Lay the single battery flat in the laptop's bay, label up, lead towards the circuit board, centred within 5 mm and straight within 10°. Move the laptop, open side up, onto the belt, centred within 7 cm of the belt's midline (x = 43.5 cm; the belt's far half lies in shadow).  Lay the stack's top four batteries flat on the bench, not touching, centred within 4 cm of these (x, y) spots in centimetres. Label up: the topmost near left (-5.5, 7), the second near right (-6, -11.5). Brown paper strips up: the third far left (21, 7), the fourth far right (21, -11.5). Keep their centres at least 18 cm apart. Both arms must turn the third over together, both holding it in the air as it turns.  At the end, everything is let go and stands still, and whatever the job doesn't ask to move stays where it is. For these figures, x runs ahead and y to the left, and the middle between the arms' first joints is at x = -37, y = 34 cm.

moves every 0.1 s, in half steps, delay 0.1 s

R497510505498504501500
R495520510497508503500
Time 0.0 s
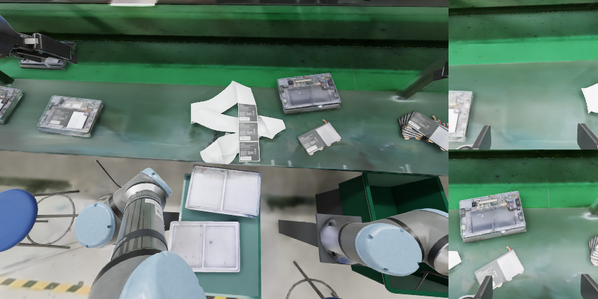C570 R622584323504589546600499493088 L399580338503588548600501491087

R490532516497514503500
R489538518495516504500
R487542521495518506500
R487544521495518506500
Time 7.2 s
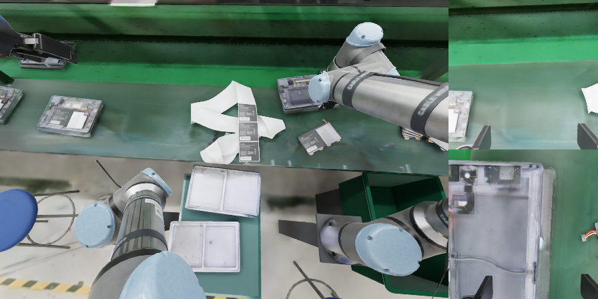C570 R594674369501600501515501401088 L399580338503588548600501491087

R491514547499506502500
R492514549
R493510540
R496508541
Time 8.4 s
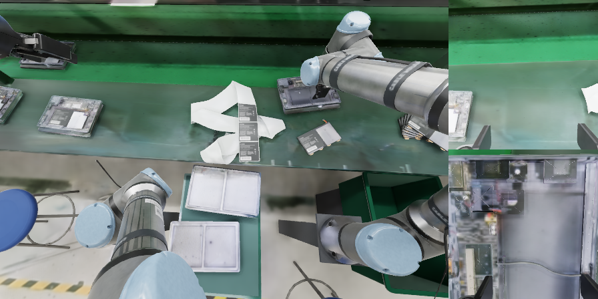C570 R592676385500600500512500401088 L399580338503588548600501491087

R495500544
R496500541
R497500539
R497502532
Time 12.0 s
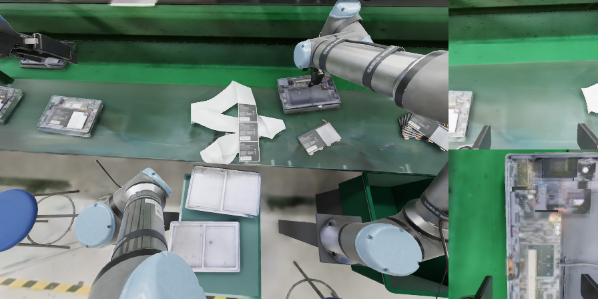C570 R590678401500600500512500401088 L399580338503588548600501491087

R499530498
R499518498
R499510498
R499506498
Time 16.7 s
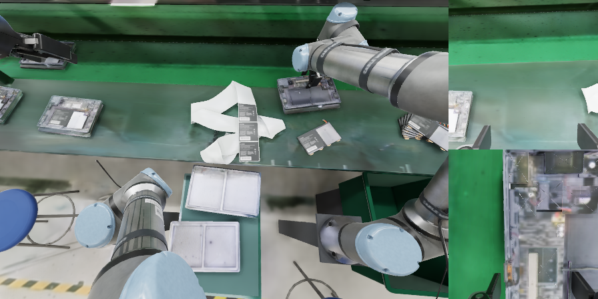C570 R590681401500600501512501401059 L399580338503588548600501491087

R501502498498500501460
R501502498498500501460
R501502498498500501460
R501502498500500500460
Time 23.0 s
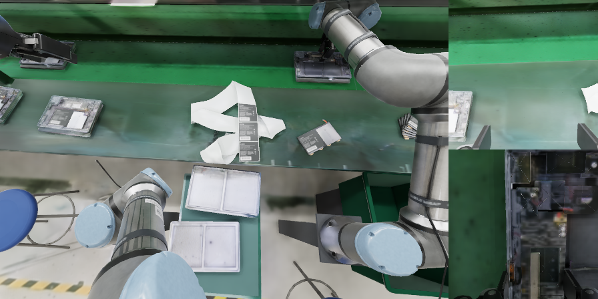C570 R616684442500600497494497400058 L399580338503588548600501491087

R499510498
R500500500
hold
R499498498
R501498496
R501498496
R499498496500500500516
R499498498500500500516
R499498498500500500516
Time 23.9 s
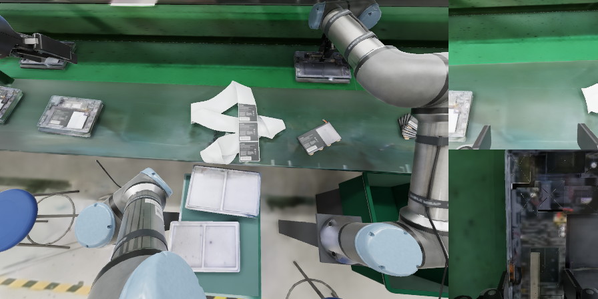C570 R616684441500600497494497400058 L399580338503588548600501491087

R499498498500500500516
R500498500500500500513
hold
hold
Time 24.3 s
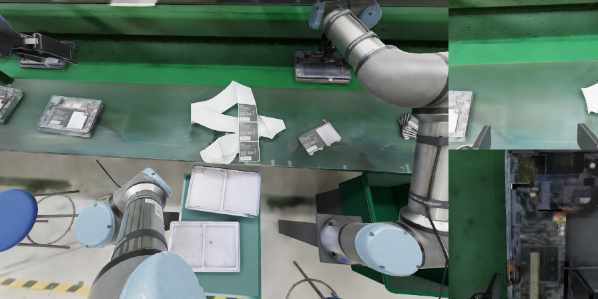C570 R616683441500600497494497400073 L399580338503588548600501491087

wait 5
R500494500500500500507
R500486500500500500507
R499476498500500500515
R500468500500500500514
R500470500500500500508
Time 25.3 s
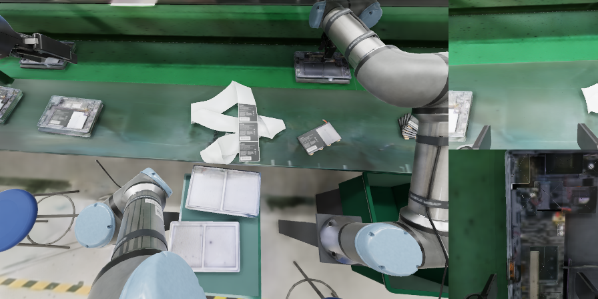C570 R616682441500600496494496400080 L399580338503588548600501491087

R500476500500500500508
R500484500
R500490500
R500492500
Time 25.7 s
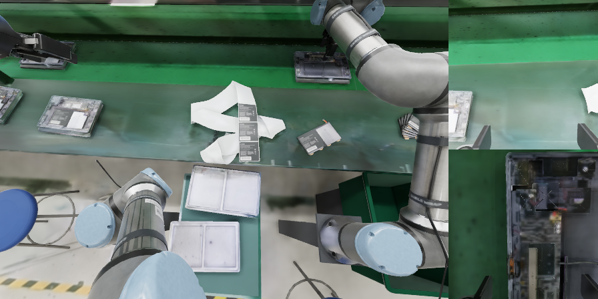C570 R616680441500600496494496400088 L399580338503588548600501491087

R500494500
R500496500
hold
hold
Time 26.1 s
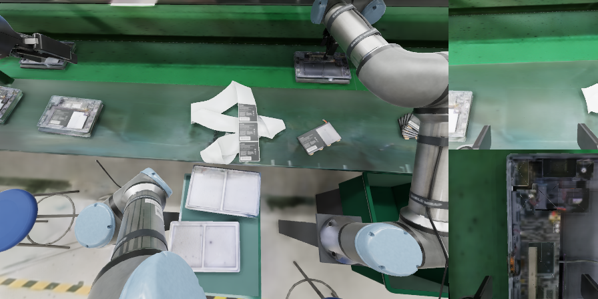C570 R616679441500600497494497400088 L399580338503588548600501491087

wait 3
R499502496
R492500488502498499500
R485498473502494499500
R475494453502490501500
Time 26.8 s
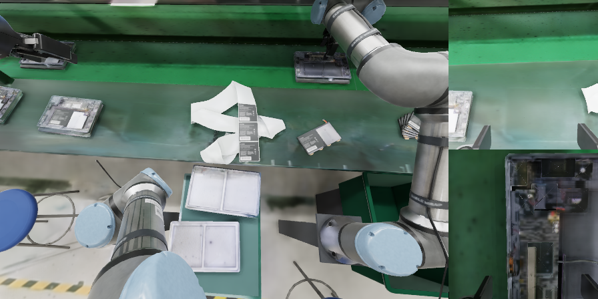C570 R616679440500600497494497400088 L399580338503588548600501491087

R466494429502486501500
R459494406502484501500
R455494382504480501500
R453496360504478501500
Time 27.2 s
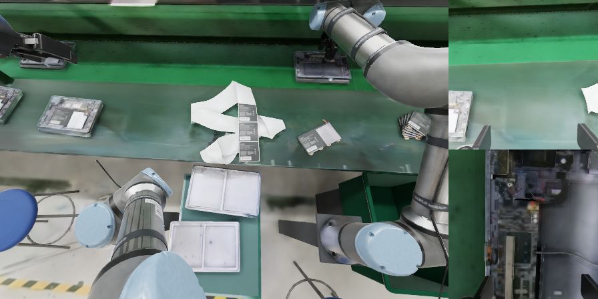C570 R612678432499600498500498400088 L399580338503588548600501491087

R455500340504478501500
R459502324504476501500
R464506314504478501500
R470510313504478501500
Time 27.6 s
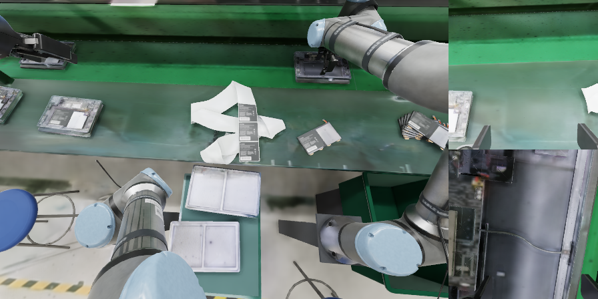C570 R606678412499600500509500400088 L399580338503588548600501491087

R476512319504480501500
R483512336502482501500
R489512361502484501500
R493510395502488501500
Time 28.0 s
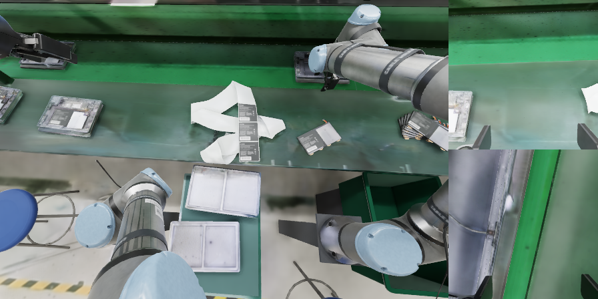C570 R604679391499600501517501401088 L399580338503588548600501491087

R496506432500492500500
R496504461
R498502480
R499502490
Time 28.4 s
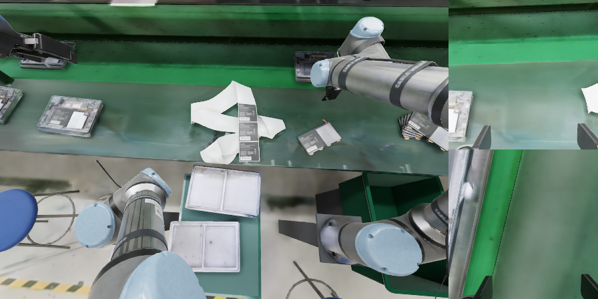C570 R603680383499600501520502402088 L399580338503588548600501491087

R499500496
hold
hold
hold
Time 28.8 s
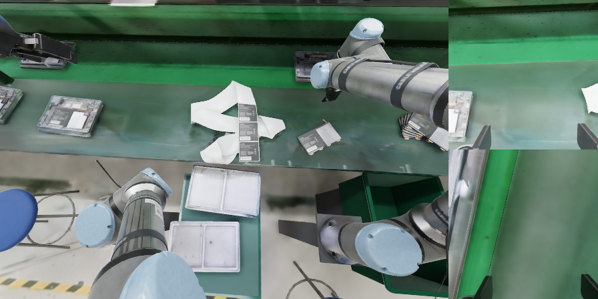C570 R603680383499600501521501402088 L399580338503588548600501491087

hold
R495498489502498499500
R476494457502494501500
R455490407504488501500
R435488349504480501500
R425490297504474501500
R429498256507470502500
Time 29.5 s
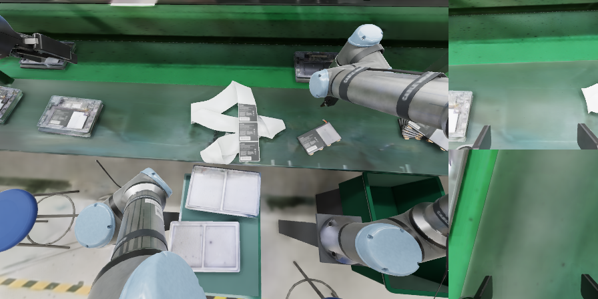C570 R597679370498600503526503404088 L399580338503588548600501491087

R450502302504476501500
R464512294504474501500
R478520298504474501500
R487524307504476501500
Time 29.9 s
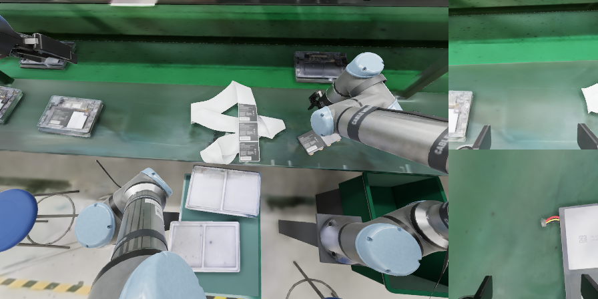C570 R590679344498600505537505407088 L399580338503588548600501491087

R495522340504480501500
R500518391502486501500
R503512434502492501500
R502508466
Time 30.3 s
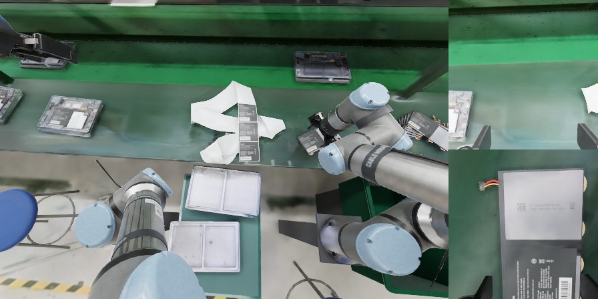C570 R590681326497600506544507411088 L399580338503588548600501491087

R501504483
R500502492
R499500496
hold
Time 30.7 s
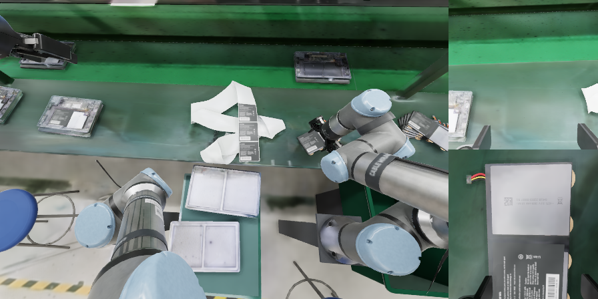C570 R590682324497600506545507411088 L399580338503588548600501491087

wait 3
R500504500
R500506500
R498510499
R498512499
